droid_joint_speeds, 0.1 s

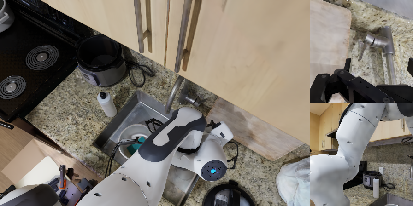R joints -61 29 44 -112 45 154 -93, 694 -183 346, 62 36 -70, -50 87 0, 88. Camera 328 -242 1135, 34 29 -89, 65 -76 0

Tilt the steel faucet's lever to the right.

[0.01, 0.00, -0.01, 0.01, 0.00, 0.00, 0.00, 0.00]
